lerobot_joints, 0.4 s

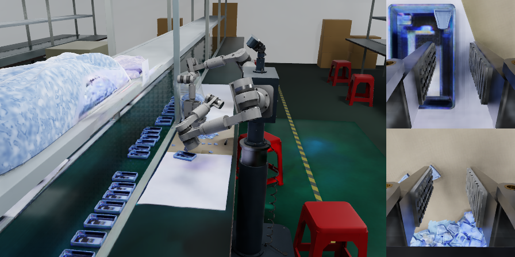R joints -30 61 34 -114 72 97 15, 319 -226 69, 0 -1 -100, 95 -31 0, 30. L joints 17 111 -22 -92 -42 103 -94, 318 -47 48, 35 -11 -93, -31 -95 0, 30. Camera 36 1767 831, 13 -93 -34, -99 -14 0
{"right_j1.pos": -30.4, "right_j2.pos": 61.4, "right_j3.pos": 34.0, "right_j4.pos": -113.9, "right_j5.pos": 72.5, "right_j6.pos": 97.5, "right_j7.pos": 15.0, "right_grip.pos": 37, "left_j1.pos": 17.4, "left_j2.pos": 111.2, "left_j3.pos": -21.6, "left_j4.pos": -92.3, "left_j5.pos": -41.6, "left_j6.pos": 103.3, "left_j7.pos": -94.2, "left_grip.pos": 37}

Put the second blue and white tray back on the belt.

{"right_j1.pos": -30.4, "right_j2.pos": 61.4, "right_j3.pos": 34.0, "right_j4.pos": -113.9, "right_j5.pos": 72.5, "right_j6.pos": 97.5, "right_j7.pos": 15.0, "right_grip.pos": 40, "left_j1.pos": 17.9, "left_j2.pos": 111.3, "left_j3.pos": -20.6, "left_j4.pos": -92.8, "left_j5.pos": -40.7, "left_j6.pos": 103.0, "left_j7.pos": -94.7, "left_grip.pos": 32}
